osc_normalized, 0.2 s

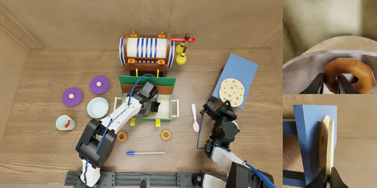R 350 -387 156, 87 -47 -16, 13 -9 99, 4. L 378 33 29, 21 6 -98, -96 17 -20, 17. Camera 148 -5 869, 33 3 -94, 0 -100 -3

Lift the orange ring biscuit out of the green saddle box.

[0.000, 0.000, 0.000, 0.000, 0.000, 0.000, 1.00, 0.000, 0.000, 0.000, 0.000, 0.000, 0.000, 1.00]
